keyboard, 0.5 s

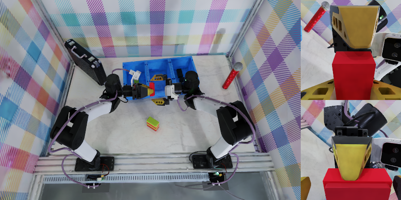R 2 700 450, -100 -1 -8, -5 -70 72, 94. L -8 704 450, 100 1 2, 2 -72 -69, 31. Camera 957, -1 87 49, 100 2 0

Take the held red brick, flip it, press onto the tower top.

L> d1 r1 s1 x31
